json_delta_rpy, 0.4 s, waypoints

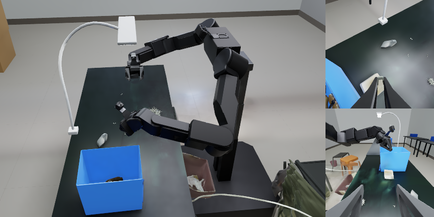R 427 -60 266, -2 100 -3, 100 2 0, 54. L 497 317 231, 54 -53 -66, -63 -77 10, 10. Camera 432 1384 1056, -9 -82 -56, -99 11 0

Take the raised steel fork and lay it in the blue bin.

{"right": {"position": {"x": 1.6, "y": -19.9, "z": -3.3}, "rotation": {"roll": -0.6, "pitch": 0.2, "yaw": -1.2}, "grip": 0.55}, "left": {"position": {"x": 12.9, "y": 46.0, "z": 4.3}, "rotation": {"roll": 5.0, "pitch": 2.0, "yaw": 7.0}, "grip": 0.06}}
